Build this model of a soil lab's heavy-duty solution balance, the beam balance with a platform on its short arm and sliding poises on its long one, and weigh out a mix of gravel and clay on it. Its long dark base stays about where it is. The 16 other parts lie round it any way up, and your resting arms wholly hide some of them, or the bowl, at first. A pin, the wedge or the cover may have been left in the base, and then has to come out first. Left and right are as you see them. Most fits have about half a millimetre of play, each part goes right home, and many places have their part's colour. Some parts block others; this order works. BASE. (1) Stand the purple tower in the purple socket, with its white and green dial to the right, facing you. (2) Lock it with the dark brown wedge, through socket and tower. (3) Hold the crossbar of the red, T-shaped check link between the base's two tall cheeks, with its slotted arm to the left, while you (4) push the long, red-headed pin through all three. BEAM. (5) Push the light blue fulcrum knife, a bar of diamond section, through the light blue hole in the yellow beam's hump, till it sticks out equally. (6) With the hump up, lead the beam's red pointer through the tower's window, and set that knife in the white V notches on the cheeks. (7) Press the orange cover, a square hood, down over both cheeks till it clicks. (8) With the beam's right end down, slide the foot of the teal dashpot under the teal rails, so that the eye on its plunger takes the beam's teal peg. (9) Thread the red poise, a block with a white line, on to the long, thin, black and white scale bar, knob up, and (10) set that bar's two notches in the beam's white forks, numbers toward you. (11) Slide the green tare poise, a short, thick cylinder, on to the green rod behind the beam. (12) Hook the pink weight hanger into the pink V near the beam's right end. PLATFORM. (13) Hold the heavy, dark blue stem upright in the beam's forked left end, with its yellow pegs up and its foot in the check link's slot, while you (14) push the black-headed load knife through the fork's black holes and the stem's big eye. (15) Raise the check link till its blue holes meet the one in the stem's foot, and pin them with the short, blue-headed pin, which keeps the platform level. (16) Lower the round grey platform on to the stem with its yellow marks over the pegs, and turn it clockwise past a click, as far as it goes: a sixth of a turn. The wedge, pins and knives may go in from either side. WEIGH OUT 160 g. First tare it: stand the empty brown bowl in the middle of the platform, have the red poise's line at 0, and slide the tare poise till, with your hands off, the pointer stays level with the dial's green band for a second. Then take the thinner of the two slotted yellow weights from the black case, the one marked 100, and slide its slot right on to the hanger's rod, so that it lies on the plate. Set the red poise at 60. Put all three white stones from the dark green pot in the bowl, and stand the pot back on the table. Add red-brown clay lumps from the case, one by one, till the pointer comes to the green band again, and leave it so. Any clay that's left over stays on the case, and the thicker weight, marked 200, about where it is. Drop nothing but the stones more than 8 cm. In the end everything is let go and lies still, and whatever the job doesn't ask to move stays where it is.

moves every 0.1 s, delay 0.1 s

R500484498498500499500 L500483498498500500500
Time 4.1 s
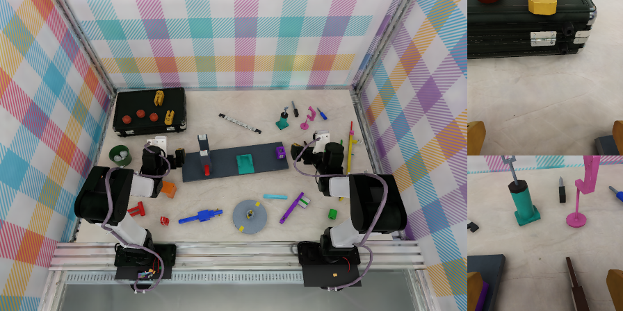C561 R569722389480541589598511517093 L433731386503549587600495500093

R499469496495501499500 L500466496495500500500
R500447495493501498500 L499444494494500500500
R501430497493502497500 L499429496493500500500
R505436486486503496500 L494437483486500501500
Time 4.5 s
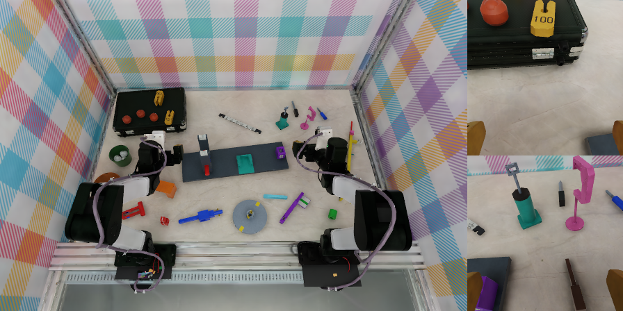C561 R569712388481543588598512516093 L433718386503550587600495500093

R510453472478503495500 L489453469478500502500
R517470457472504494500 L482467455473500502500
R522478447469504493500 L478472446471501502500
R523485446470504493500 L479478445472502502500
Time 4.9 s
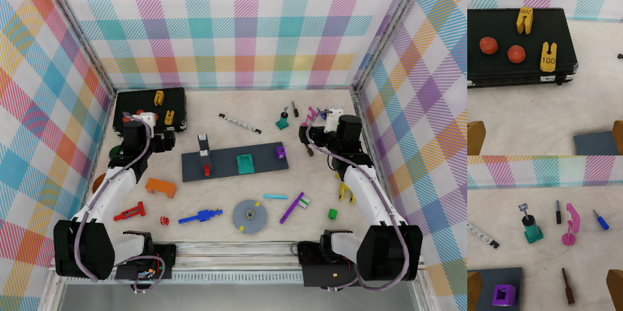C561 R572689383485556581599510511093 L428694380500560580600496503093

R522487448473503493500 L483480447475503502500
R518489450476502494500 L487482451477504501500
R518487451478502494500 L488481453479504501500
R517483454479502494500 L488476455481504500500
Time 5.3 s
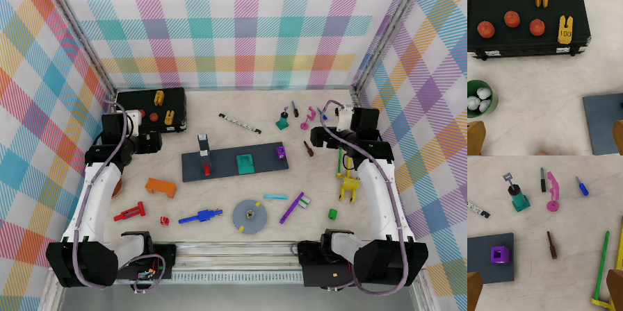C561 R578684373491572569600507506093 L422686370498574568600498505093

R516482457481501494500 L490477458483504500500
R512490466484500496500 L495486466485504499500
R510495469485500496500 L497492470486504499500
R509495472486500497500 L498494473486504499500
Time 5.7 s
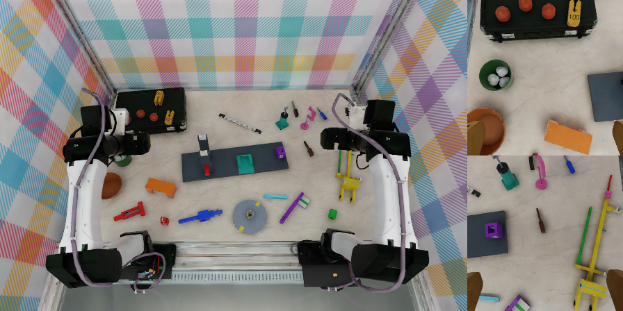C561 R582678364495581559600504503093 L418678361497581559600500505093

R508491475489500497500 L497491477489503499500
R508490478491500497500 L498489480491503499500
R506492480492500497500 L499491482492503499500
R505493482493500497500 L499493484493503498500
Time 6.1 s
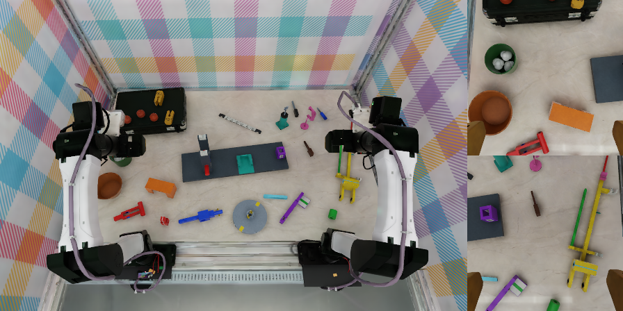C561 R585676359497586551600503502093 L416675356497586552600501504093

R505493484494500498500 L500494486494503498500
R506492485495500498500 L500494487495503498500
R506491486495500498500 L501493488495503499500
R504492487495500498500 L500492489495503499500
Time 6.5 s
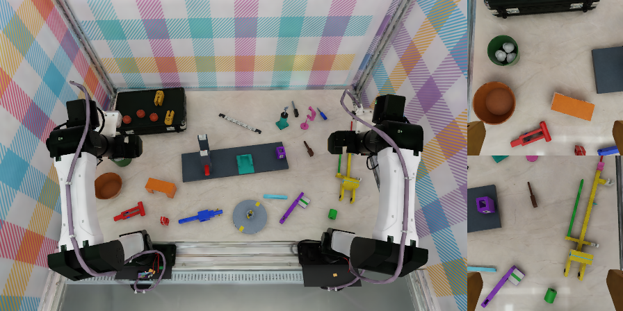C561 R586675356498588547600502501093 L415673353497588548600501504093

R503494489496500498500 L501494491496502498500
R502495490497500498500 L501497492497502498500
R502496492 L503499493498502498500
R502495493 L503498495498502498500
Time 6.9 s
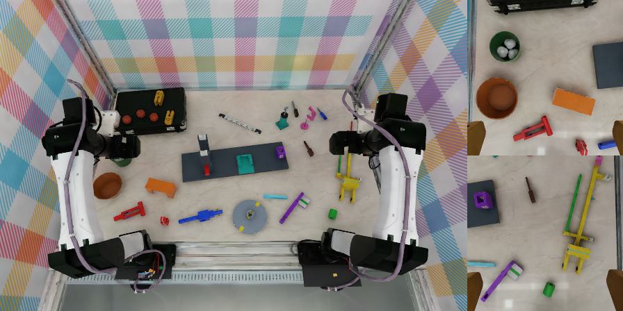C561 R586674354499590544600501500093 L414672352497589546600501503093

R502495494 L503498495
R501495494 L503498495
R501495495 L503498497
R501498496 L502498498
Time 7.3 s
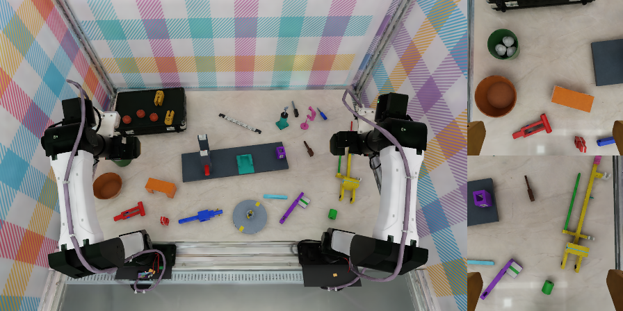C561 R587673353500590544600500501093 L415671350499589545600500502093

R501499498
hold
hold
hold
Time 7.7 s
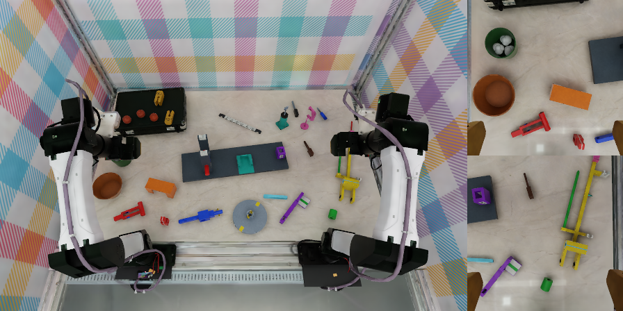C561 R587673353500590543600500501093 L415671350500590545600499501093

hold
R494510498496503502460 L499504502503504497500
R488521495491506504460 L499508503506509494500
R482534491485511506461 L499513505509515491500
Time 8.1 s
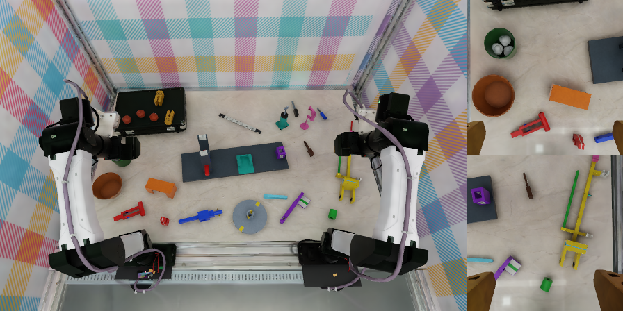C561 R587673353501590543600500499054 L414672350503589545600497501093

R478545487480514508481 L503514507513520489500
R484539488482513506491 L506507509513518492500
R485538487482514506500 L508505510515519491500
R483539486482516506500 L509505510517521490500
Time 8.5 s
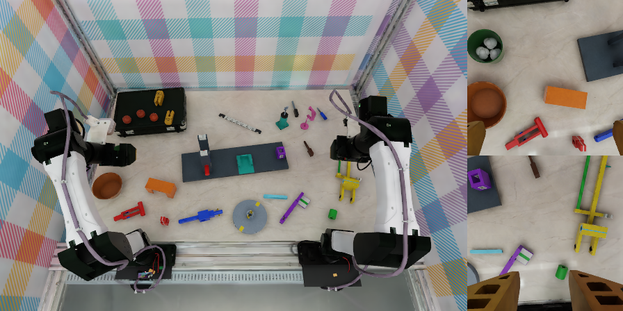C561 R581683351498596528599505490035 L413677350518585549598486487093

R484534486484513506500 L506506508514517492500
R483537486483514506500 L507507508514518491500
R481539485482515506500 L508509510515521490500
R483534486484512506500 L506510508512517491500
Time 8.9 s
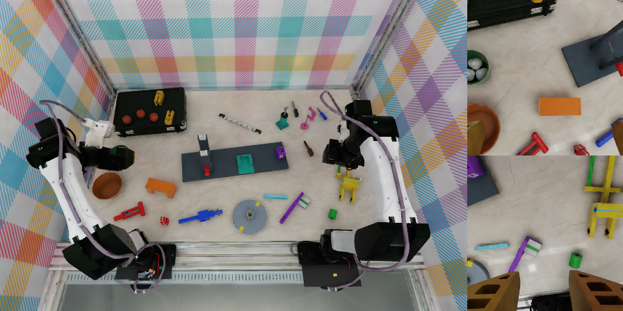C561 R577691348497599516598507479035 L412678351531578554595481474093

R480536486483513506500 L506512508512518489500
R478537486482514507500 L507511506514519488500
R479532488485511507500 L507509504511516489500
R477535488484513508500 L510507501507511492500
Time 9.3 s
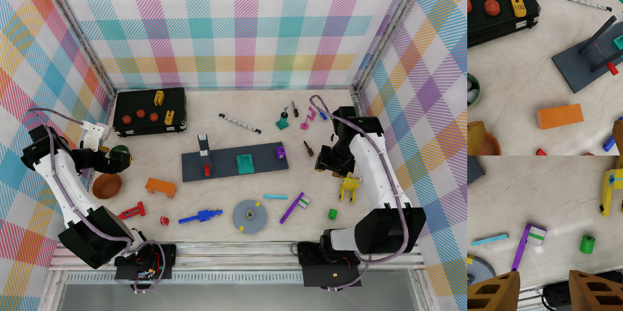C561 R573701345495600500595505468035 L411682353545569556588477458093

R475537488484515509500 L513502498504507494500
R477532488486512508500 L513501496502504494500
R475535487484513509500 L512502495500503494500
R473536487483514509500 L511503495499502494500
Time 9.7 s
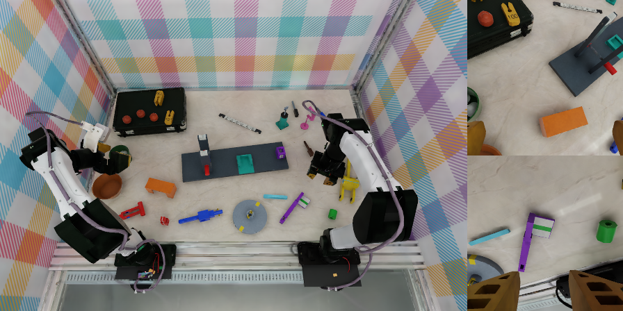C561 R569710342489599488590504457035 L411682354550565557584478451093

R476530487485512508500 L509502495499501495500
R476530486484512508500 L506501497499500497500
R477527486485512507500 L504500498
R477529484484511507500 L502499499
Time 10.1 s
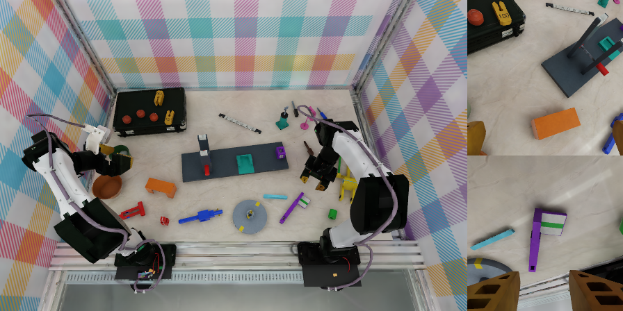C561 R564718341483596478585503447035 L413683354554564556583474450093

R480523484486509506500 L502499499
R483519485490507505500 L501499499
R485516485492506505500
R486517483492505504500
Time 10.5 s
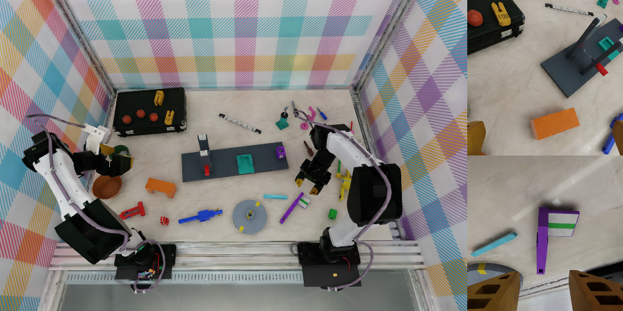C561 R561724340478593471581502442035 L413683353554563556583474450093

R487516483492504504500
R487515484492503503500
R488514484492503503500
R488514483492503503500
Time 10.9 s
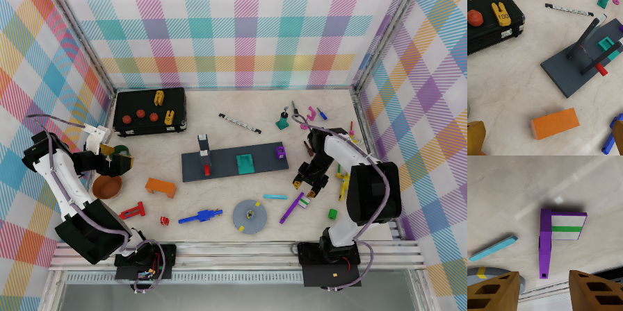C561 R559727339476592471580502440035 L413683353553563556583474450093

R489513482492503503500
R490510483492503503500
R492507485493503502500
R492506485493502502500
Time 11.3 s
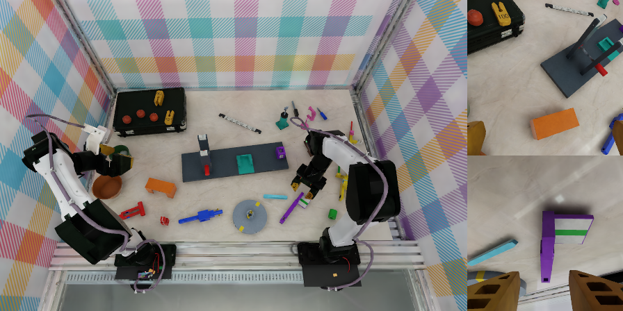C561 R558730338475592470579502439035 L413683353553563556583474450093

R493505484493502502500
R493505483492502502500
R494504486493502502500
R496502491495501501500
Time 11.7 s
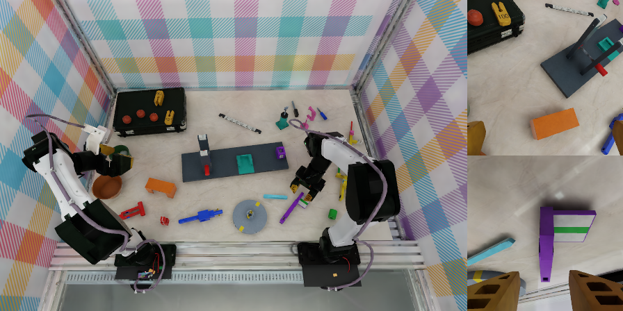C561 R557731336474591468579501438035 L413683353553563556583474450093

R498500494
R499499496
R501499497
R501499497
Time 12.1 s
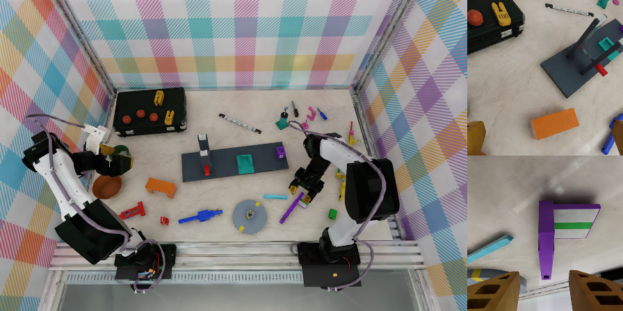C561 R556731335473590466578500438035 L413683353553563556583474450093

R501499497
R501499497
R501499497
R501499497
R501500498
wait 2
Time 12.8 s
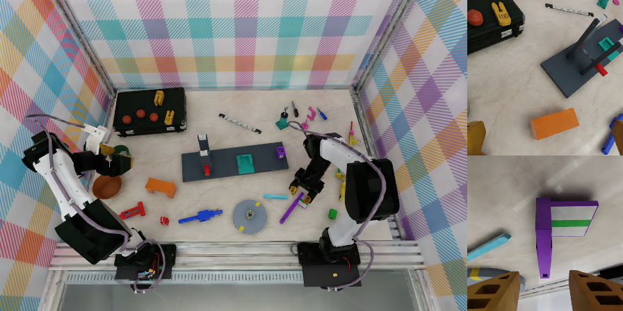C561 R556731335473590465578499438035 L413683353553563556583474450093

hold
R498507497
R496514495501500500500
R496513497
R495514504504502501500
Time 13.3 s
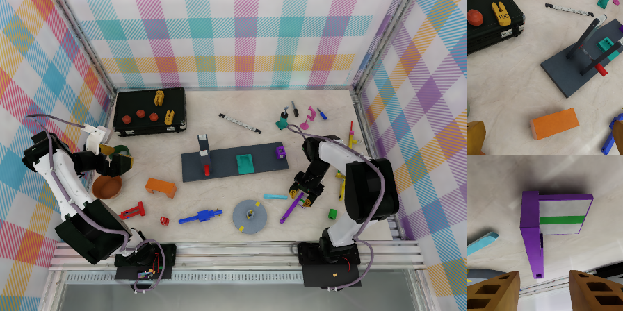C561 R556733331474588461579496439035 L413683353553563556583474450093

R494514510506502501500
R493515509506502501500
R493513509505502502500
R493512510506502502500
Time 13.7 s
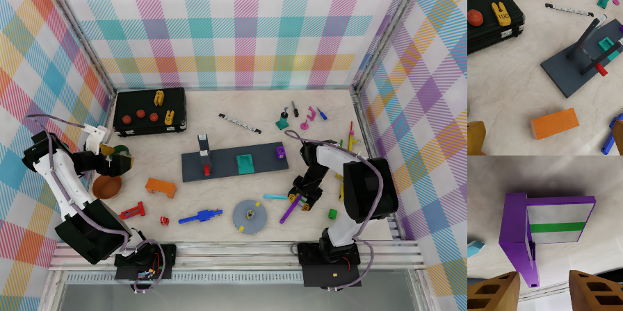C561 R555736329474588461579496438035 L413683353553563556583474450093

R494513510506501501500
R496515508505501500500
R497514507505501499500
R498510510505501500500
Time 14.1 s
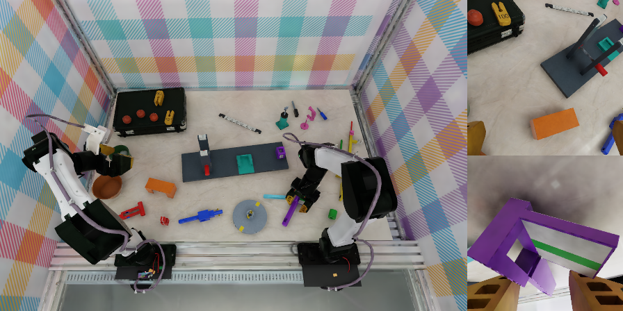C561 R554739328472588461578497438035 L413683353553563556583474450093

R498506512506501500500
R498505513506501500500
R498504512506501500500
R499504512506501500500
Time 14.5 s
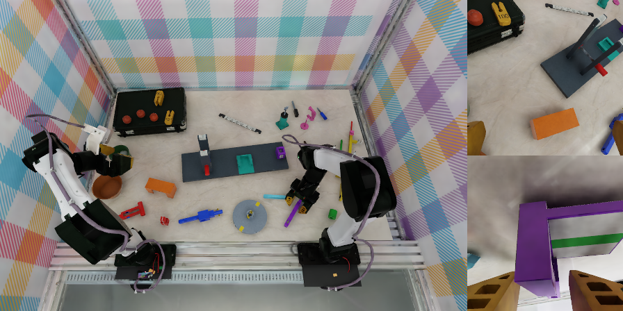C561 R553740328473588461578497438035 L413683353553563556583474450093

R499504511505501500500
R499503509504500500500
R500502506503500500500
R500501504
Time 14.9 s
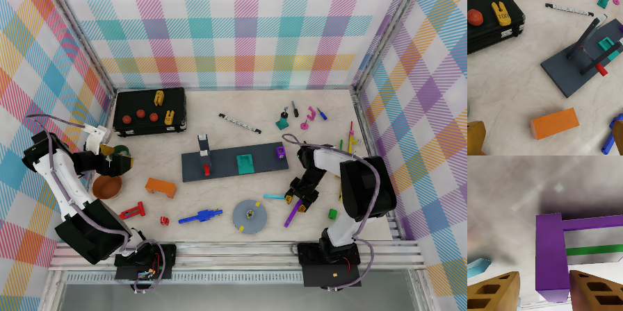C561 R553740330472589464578499437035 L413683353553563556583474450093

R500501503
R501500501
hold
hold
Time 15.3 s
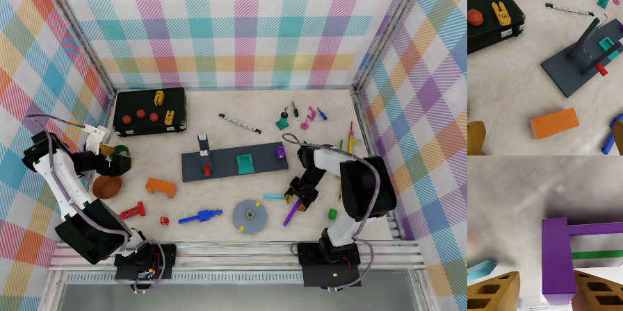C561 R553741331472589465578500437035 L413683353553564556583474450093

hold
R501500500500500499464
R501500500500500499464
R500500500500500500486
R500500500500500500487
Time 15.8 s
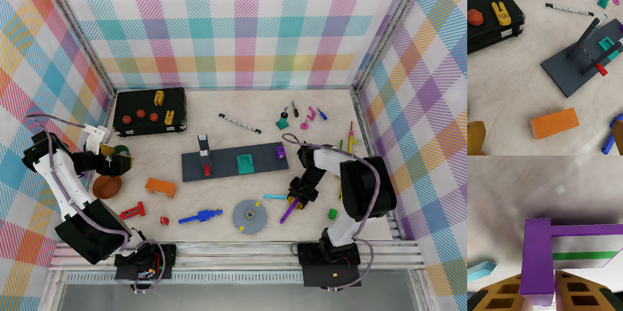C561 R553741331472589465578500437014 L413683353553564556583474450093

R500499500500500500487
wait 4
R500497500
R500494500
R500488500
R500483500
R500470504503499499490
R499458508506497498490
R498459515513495496490
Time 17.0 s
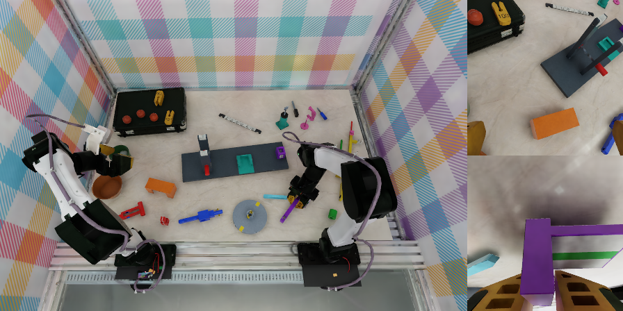C561 R553736333473591468578501438014 L413683353553564556583474450093

R498466518517493495490
R499475519519492493490
R499478524520491492490
R498477530523491492490
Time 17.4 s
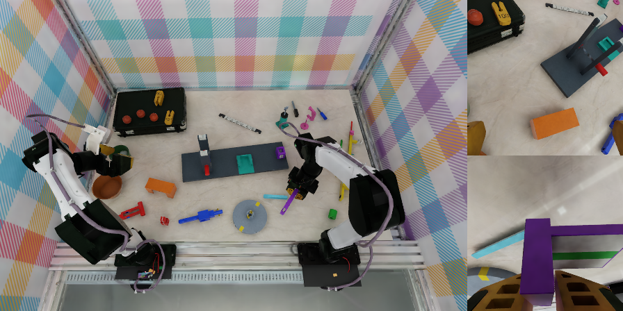C561 R552729337479596480583506445014 L413683353553564556583474450093

R498477536526491493490
R497476540529491494490
R496475544531491495490
R495473546532490495490
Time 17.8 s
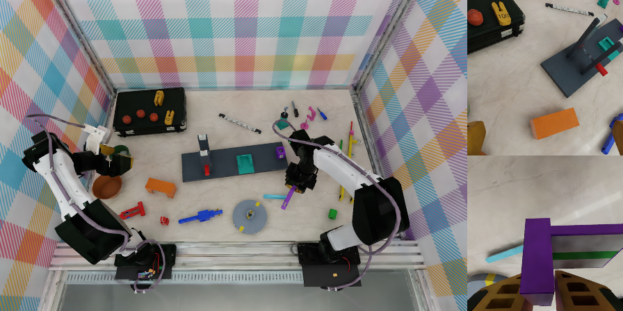C561 R551726343488599495589508454014 L413683353553564556583474450093

R494472548533489495490
R493470549534489495490
R493469550534488495490
R493469550534488495490
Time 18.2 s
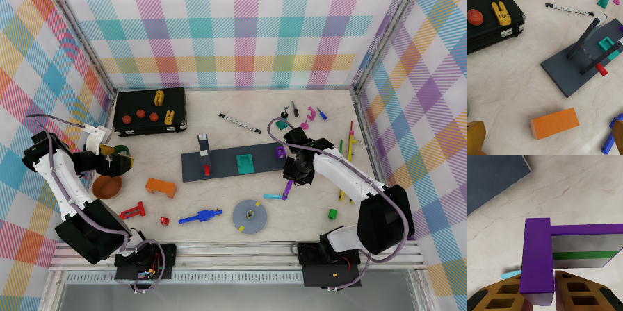C561 R550721353494598520594512468014 L413683353553564556583474450093

R494469549534488494490
R494470547534489494490
R494470545534489494490
R494468546534489494490
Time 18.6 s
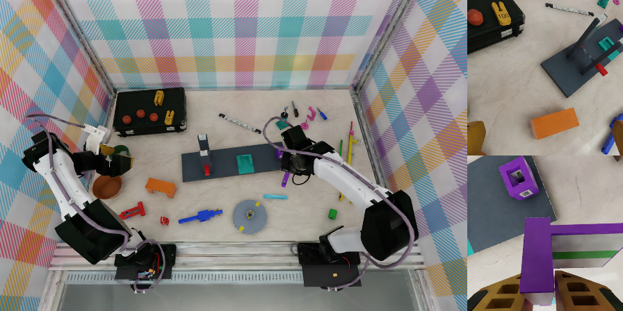C561 R549717361496592540597512480014 L413683353553564556583474450093

R493465547535489494490
R492463546535489495490
R492462544534489495490
R492461540531491497490
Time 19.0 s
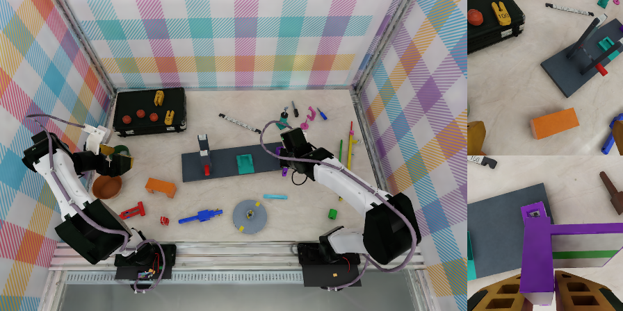C561 R548715370497581558599508493014 L413683353553564556583474450093

R493460538530492498490
R493460535528493499490
R495462532527494499490
R495461531526495499490
